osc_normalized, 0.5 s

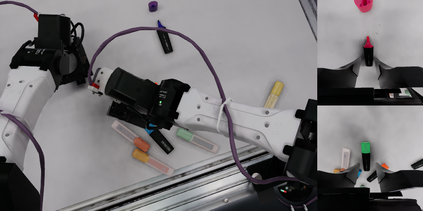R 282 17 34, 29 36 -89, 78 -63 0, 57. L 423 150 17, 33 2 -94, 0 -100 -2, 49. Camera 174 -1 734, 13 -5 -99, -32 -95 0

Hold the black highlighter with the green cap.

[-0.001, 0.001, -0.049, 0.003, -0.002, 0.010, -0.10, -0.005, 0.001, 0.289, 0.005, 0.006, -0.007, -0.12]
